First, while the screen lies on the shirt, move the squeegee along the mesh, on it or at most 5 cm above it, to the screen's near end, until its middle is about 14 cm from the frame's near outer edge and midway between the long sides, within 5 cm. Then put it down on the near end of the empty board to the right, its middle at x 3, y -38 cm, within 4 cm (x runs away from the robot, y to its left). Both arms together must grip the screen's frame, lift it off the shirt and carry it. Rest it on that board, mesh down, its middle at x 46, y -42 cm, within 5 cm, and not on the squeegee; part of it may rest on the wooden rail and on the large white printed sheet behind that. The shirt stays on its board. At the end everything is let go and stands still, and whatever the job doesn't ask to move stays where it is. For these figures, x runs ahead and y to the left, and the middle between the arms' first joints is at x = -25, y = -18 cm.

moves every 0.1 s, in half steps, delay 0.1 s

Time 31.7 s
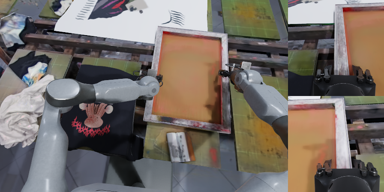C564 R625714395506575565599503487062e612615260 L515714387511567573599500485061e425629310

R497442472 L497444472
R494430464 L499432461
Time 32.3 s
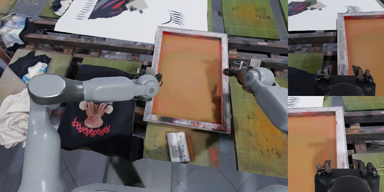C564 R623696385507575565599503487062e618609246 L513695378511567573599500485061e418620309

R498472485e503480482 L503478482
R500488496e499482494 L504492491
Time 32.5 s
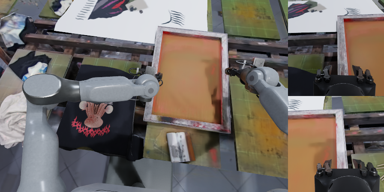C564 R623693383506575566599503487062e619607244 L513693376511567573599500485061e417619309

hold
hold
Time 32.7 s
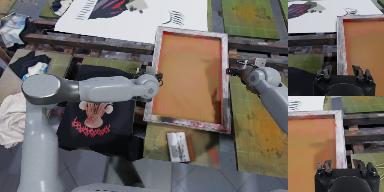C564 R623692383507575565599503487062e618606243 L513693376512567573599500485061e417619309

hold
hold
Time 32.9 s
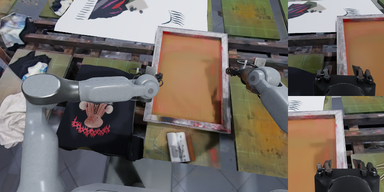C564 R623692383507575566599503487062e618606243 L513693376512567573599500485061e417619309

hold
hold
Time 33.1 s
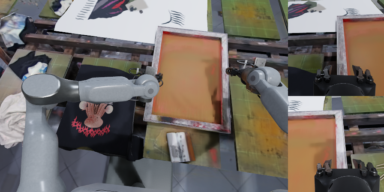C564 R623692383507575566599503487062e618606243 L513693376512567573599500485061e417619309

hold
hold
